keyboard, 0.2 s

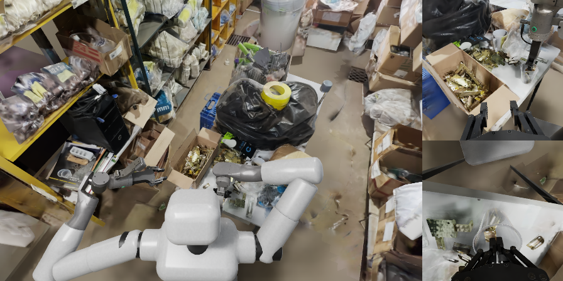R 70 1124 403, 1 100 0, -98 1 18, 1. L -197 954 446, 85 40 34, 37 0 -93, 35. Camera 1199, 1 84 55, 100 -2 0

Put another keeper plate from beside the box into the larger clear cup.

R> f2 x1
